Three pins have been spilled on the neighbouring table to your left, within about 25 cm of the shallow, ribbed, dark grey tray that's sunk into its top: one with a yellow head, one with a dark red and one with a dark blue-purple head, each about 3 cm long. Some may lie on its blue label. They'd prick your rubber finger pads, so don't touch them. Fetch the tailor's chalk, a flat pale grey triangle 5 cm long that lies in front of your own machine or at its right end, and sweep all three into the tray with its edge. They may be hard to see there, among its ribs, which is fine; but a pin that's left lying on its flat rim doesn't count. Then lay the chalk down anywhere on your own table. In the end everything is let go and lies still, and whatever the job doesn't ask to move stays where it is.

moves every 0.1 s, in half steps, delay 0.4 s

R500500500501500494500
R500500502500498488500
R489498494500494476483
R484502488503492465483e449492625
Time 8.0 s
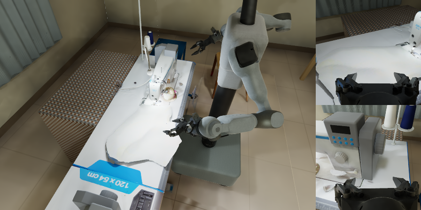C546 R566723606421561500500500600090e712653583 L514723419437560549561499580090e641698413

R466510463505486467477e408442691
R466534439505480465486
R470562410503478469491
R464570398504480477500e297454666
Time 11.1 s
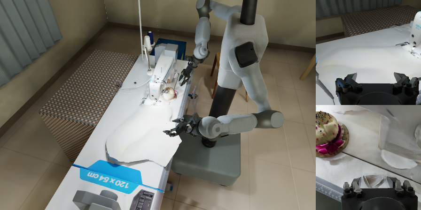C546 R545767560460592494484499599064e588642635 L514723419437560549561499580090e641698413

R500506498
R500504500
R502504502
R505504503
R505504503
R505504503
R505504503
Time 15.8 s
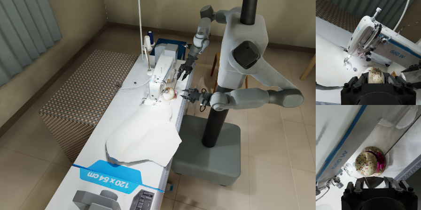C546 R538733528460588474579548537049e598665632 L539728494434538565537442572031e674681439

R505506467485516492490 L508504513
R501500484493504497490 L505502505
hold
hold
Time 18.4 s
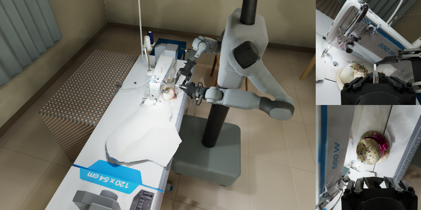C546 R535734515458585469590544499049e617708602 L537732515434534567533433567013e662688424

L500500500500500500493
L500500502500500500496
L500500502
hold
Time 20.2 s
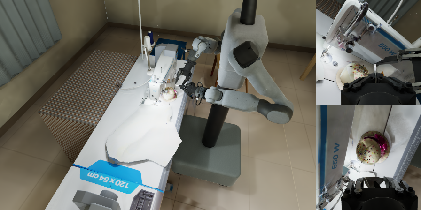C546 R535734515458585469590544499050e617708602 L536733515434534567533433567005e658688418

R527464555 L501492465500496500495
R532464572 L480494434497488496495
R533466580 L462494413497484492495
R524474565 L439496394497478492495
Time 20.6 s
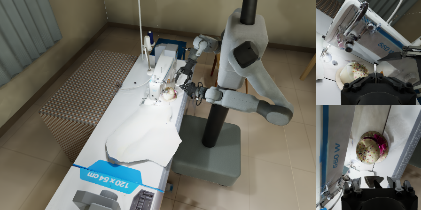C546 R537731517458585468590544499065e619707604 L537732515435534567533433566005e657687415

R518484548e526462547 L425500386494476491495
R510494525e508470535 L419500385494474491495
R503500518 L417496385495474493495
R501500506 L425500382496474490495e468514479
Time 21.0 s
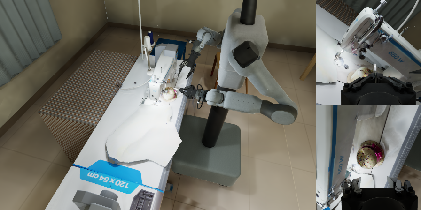C546 R543724528457584467589545500066e626702614 L532731502431537562524432569005e658684413

L428504378496474490495e462510467
L436510374493476491495
Re490484516 L441514372494476491495
Re489482518 L447514369494474491495
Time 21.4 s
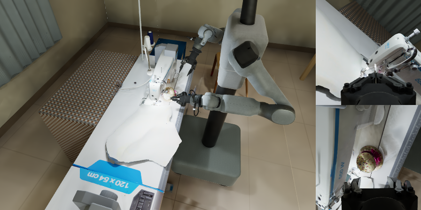C546 R545722533457585468589545499066e629697619 L518732480425545548506431573005e656687414

R499500504 L449516366494474489495e463492455
L451514370496476488495e456482442
L451516366494476489495
L451516366494474489495
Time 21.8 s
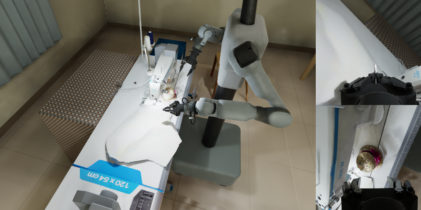C546 R545722533457585468589545499066e628696620 L506734456421552534488433573005e650689409

L451514368494474491495e451490459
L451514368496474490495e448482450
L455518365494474489495
L452516364494474489495
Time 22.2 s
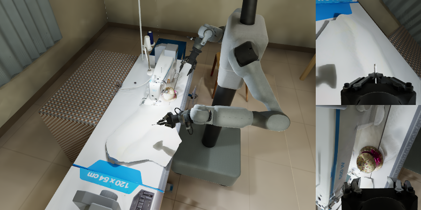C546 R545722533457585468589545500066e628695621 L497738431422559519469437571005e642689402

L451512366496474488495e438488463
L451512366496474488495e433482460
L453514366496474488495
L453518370496474488495
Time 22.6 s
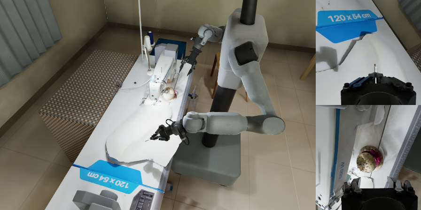C546 R545722533457585468589545500066e628695621 L487742406425566504452442566005e632688395

L453520370496474488495
L450530376496476490495
L447540379496476490495e408482482
L449548393499482492495e411482486
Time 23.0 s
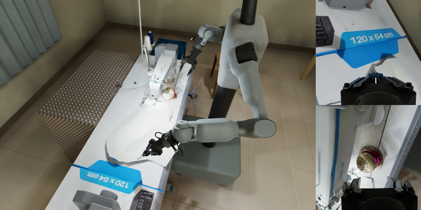C546 R545722533457585468589545500066e628695621 L478745381431572491437447557005e618686389

L452546400499488496495
L470540428499492496495
L484524450
L492508475
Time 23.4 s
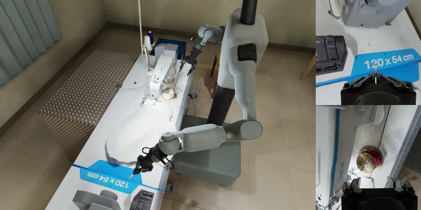C546 R545722533457585468589545500066e628695621 L467751358439576480426453548005e601684385

L498500486
L499496494
L499494494
L499494494
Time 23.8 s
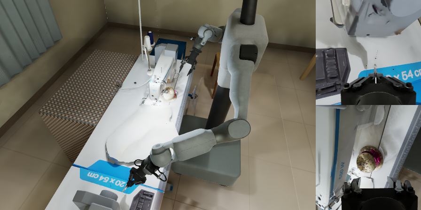C546 R545722533457585468589545500066e628695621 L461758347441577477423454545005e590683386

L499494494
L499496494
L499496496
hold
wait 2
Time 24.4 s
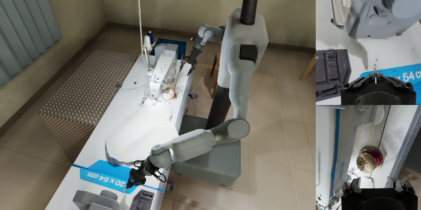C546 R545722533457585468589545500066e628695621 L461758346441577477423455545005e589683386

hold
L497506496
L495510495
L495522495
L495532497
L500532500
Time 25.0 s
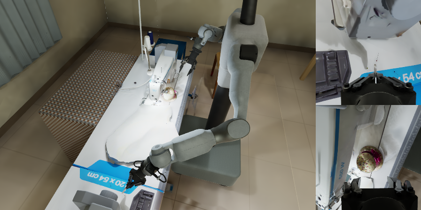C546 R545722533457585468589545500066e628695621 L461758345441577477423454544005e589683386

L504526501e495494497
L502514502e499490492
L504508499
L502506500
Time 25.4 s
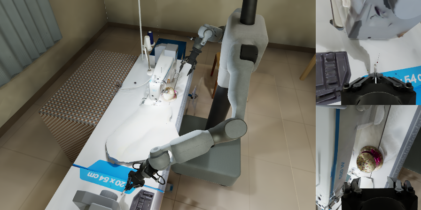C546 R545722533457585468589545500066e628695621 L459761344441577476423454545005e586683386

L502504500
hold
hold
hold
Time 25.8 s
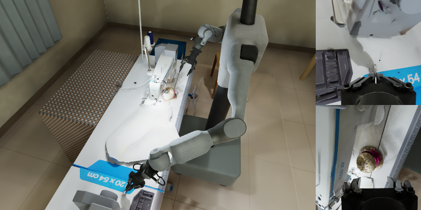C546 R545722533457585468589545500066e628695621 L460764344441577477423455545005e586682386

L500504502
L500506500
L500506500
hold
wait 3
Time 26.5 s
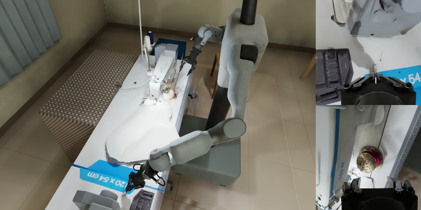C546 R545722533457585468589545500066e628695621 L460764344441577477423455545005e586682386

hold
hold
L500502500
L500504500
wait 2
L502504502
L502504502
hold
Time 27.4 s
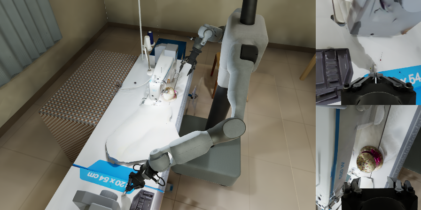C546 R545722533457585468589545500066e628695621 L459765344441577477423454545005e585683386

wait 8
L506502499
L508500497
L517500491
L526500484
L537500476
L542500473
L544500473
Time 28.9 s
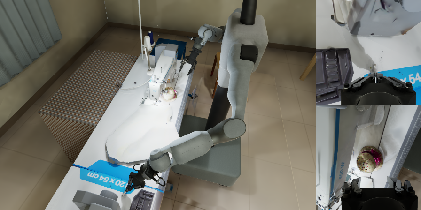C546 R545722533457585468589545500066e628695621 L460765344440577477423454544005e586683386

L546500472e533474479
L546498471e533472479
L544496471
L527482482
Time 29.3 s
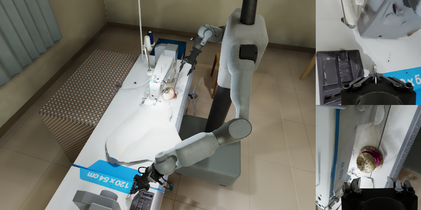C546 R545722533457585468589545500066e628695621 L466765340440577477423454544005e592681384

L511468490
L457458513
L422466532498498502495
L392474549499496504495
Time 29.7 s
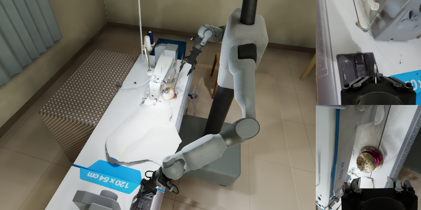C546 R545722533457585468589545500066e628695621 L476765336442578477422455544005e597677381

L385482553501494504495
L383490555500494502495
L383492553500494502495
L386494550500494502495
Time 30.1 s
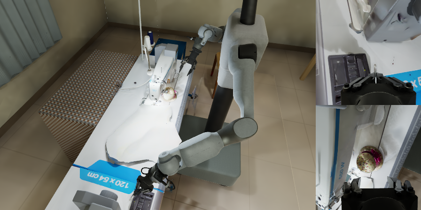C546 R545722533457585468589545500066e628695621 L468761339442578475422456543005e592677382

L394498545500494502495
L427508528502494502495
L459516510
L489518494
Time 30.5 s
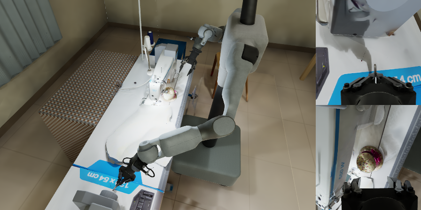C546 R545722533457585468589545500066e628695621 L445761351443577473420455541005e573683391

L495512495
L499504492
L499500494
hold
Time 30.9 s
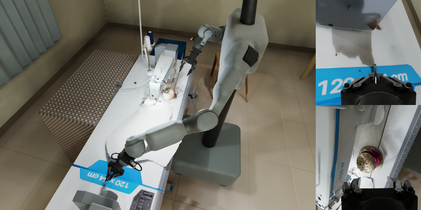C546 R545722533457585468589545500066e628695621 L432763357443577472420455539005e558684401

hold
hold
hold
L503500495
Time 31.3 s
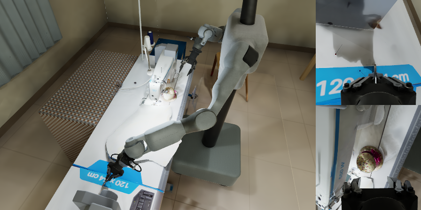C546 R545722533457585468589545500066e628695621 L432765357443577472420454538005e557684402

L507500493
L518500487
L529500481
L539500478
L543500477
L547500476
L549500476
L549500476
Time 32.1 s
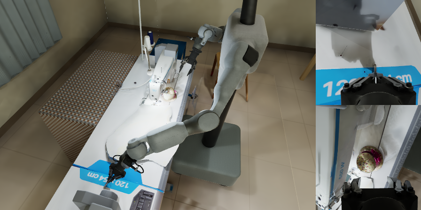C546 R545722533457585468589545500066e628695621 L435765355443577472420454538005e561685399

L549500476
L549500476
L549500476
L547500478e546500485
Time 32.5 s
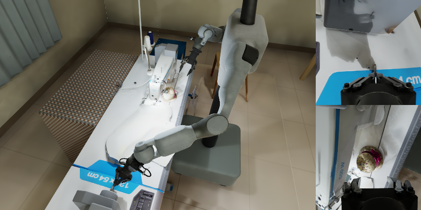C546 R545722533457585468589545500066e628695621 L444765350443577472420454538005e570685394

L547500478e545500487
L548500480
L549500478
L549500478
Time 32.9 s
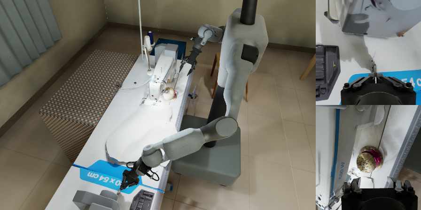C546 R545722533457585468589545500066e628695621 L454765345443577472420454538005e579684389

L547500478
L547500478
L549500478
L544494481
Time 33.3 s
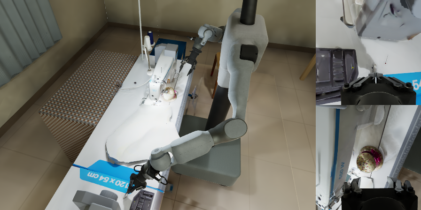C546 R545722533457585468589545500066e628695621 L463765341443577472420454538005e588683386

L540486484
L503474493500496500495e508500501
L464460500498492502495e479510507
L409464514501484504495
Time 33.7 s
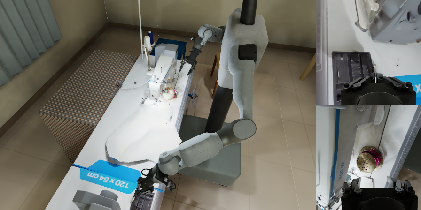C546 R545722533457585468589545500066e628695621 L472765337443577472420454538005e595680383

L381480517500478502495
L365488519501476504495
L371498516500474502495
L407512513502482502495
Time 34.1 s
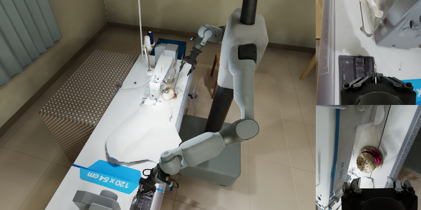C546 R545722533457585468589545500066e628695621 L472761335446578468417456533005e594681384

L440518507502488502495
L481522493500492500495
L490518502
L501508496
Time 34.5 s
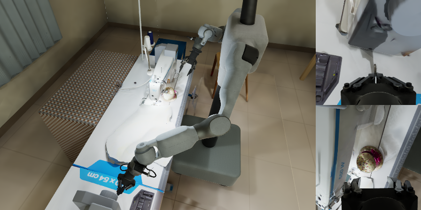C546 R545722533457585468589545500066e628695621 L448761338451577459413455520005e570685394

L498502500
hold
hold
hold
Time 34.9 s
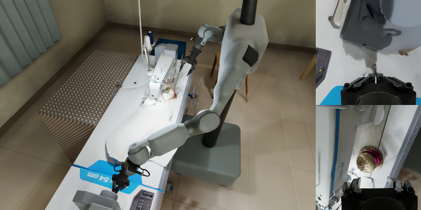C546 R545722533457585468589545500066e628695621 L443765338452577458412455516005e560685400

hold
L502502502
L506500501
L520500499
L532500495
L545500489
L550500486
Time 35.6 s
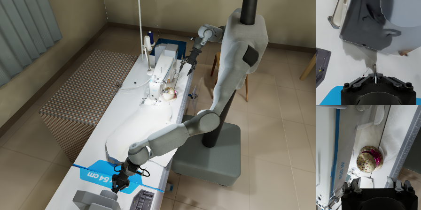C546 R545722533457585468589545500066e628695621 L443765338452577457413454516005e561685400

L554500485
L555500487
L555500487
L555500489
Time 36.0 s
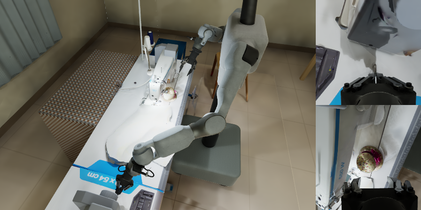C546 R545722533457585468589545499066e628695621 L449765338451577458413453516005e568687396

L555500489
L555500489e553504490
L555500487e551504492
L551500492
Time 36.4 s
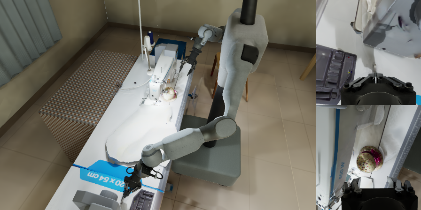C546 R545722533457585468589545499066e628695621 L459765335451577458413453516005e579687392

L545490493
L538480496
L518470497
L502464498
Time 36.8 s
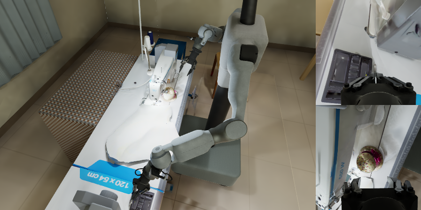C546 R545722533457585468589545499066e628695621 L470765333452577458413454516005e590687389

L494472499
L492482499
L494490499
L494490499
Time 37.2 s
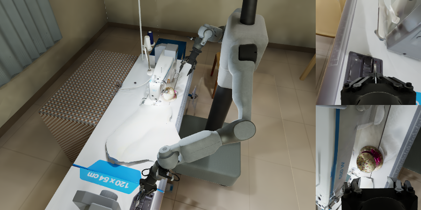C546 R545722533457585468589545499066e628695621 L477763332453578458412455515005e597686387

L494490499
L494490499
L494492499
L496494501
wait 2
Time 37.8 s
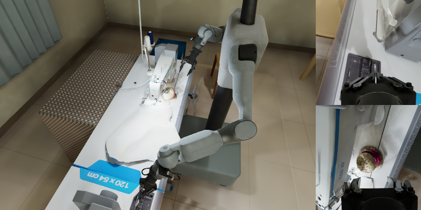C546 R545722533457585468589545499066e628695621 L477761332453577458412455516005e597685386

hold
hold
L502500514502508502495
L504500528503514504495
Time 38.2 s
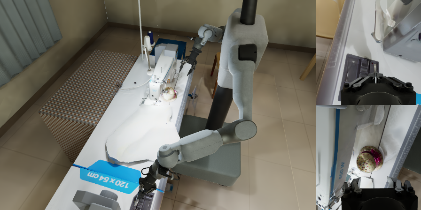C546 R545722533457585468589545499066e628695621 L476760332452577458413454516005e598685386

L513500557506530509495
L519502584508542515495
L529506595508548515495
L526506601508552515495
L524512589506546515495
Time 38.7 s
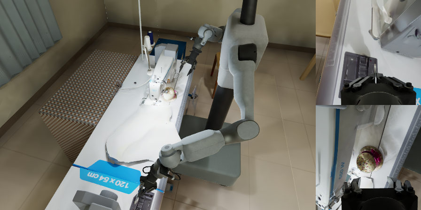C546 R545722533457585468589545499066e628695621 L476759337446576463416451523005e601684385

L524520577506540513495
L520530550505526505495
L516536522502512502495
L507526507
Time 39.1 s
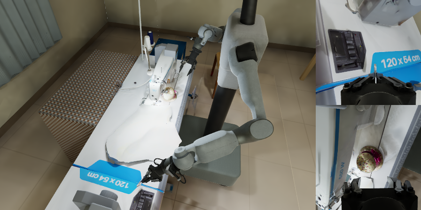C546 R545722533457585468589545499066e628695621 L479759356429570490435440546005e614681384

L504518501e490482487
L502510500e492480485
L504506499
L504506499
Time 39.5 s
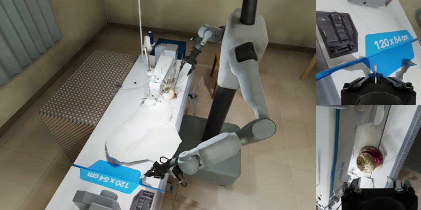C546 R545722533457585468589545499066e628695621 L482764366425566504447435555005e616679384

L502504500
hold
hold
hold
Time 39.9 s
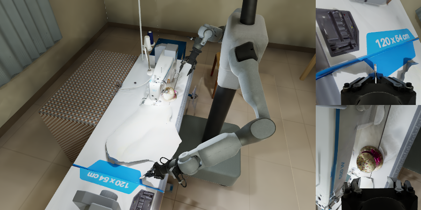C546 R545722533457585468589545499066e628695621 L482765366425566505447435555005e615677382

L502500500500500500514
L500498500
L504496499500500500506
L504492499
L512486498e510474486
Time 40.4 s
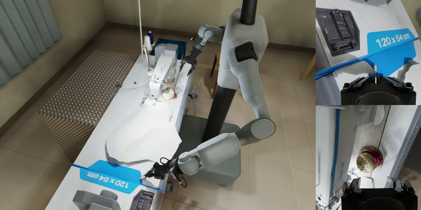C546 R545722533457585468589545499066e628695621 L482765366425566505447436555006e615677382

L520480499e516468485
L530468499500500498508
L535456501500500500508
L543438501500502500519
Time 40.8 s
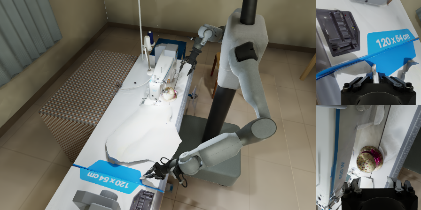C546 R545722533457585468589545499066e628695621 L483764365425566504446435554014e617676382

L553426500500502500514
L540434500500500500515
L531454501500500500508e536456494
L515474504500502500505e515466492
